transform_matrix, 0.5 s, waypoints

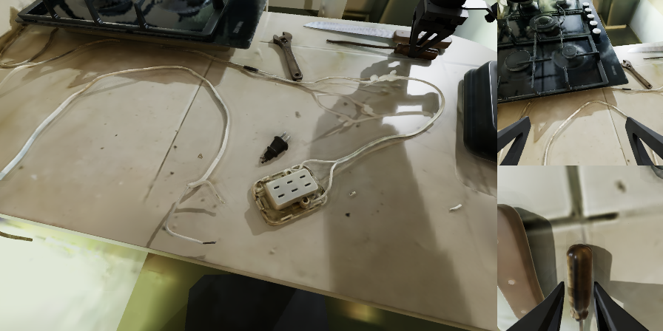R 680 -336 17, 0 0 -100, -94 35 0, 30. L 538 263 266, 76 -32 -57, -38 -92 0, 99. Base. Camera 216 24 304, 51 1 -86, 0 -100 -1
right matrix: -0.354 -0.935 -0.001 0.680 -0.935 0.354 -0.005 -0.336 0.005 -0.001 -1.000 0.017; gripper: 0.030
left matrix: 0.523 -0.384 0.761 0.538 -0.217 -0.923 -0.316 0.263 0.824 0.000 -0.567 0.266; gripper: 0.099
base: 0.000 0.000 0.000

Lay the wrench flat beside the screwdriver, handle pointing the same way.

right matrix: -0.355 -0.935 0.001 0.682 -0.935 0.355 -0.003 -0.333 0.002 -0.002 -1.000 0.017; gripper: 0.031
left matrix: 0.523 -0.385 0.761 0.538 -0.217 -0.923 -0.318 0.263 0.824 0.001 -0.566 0.266
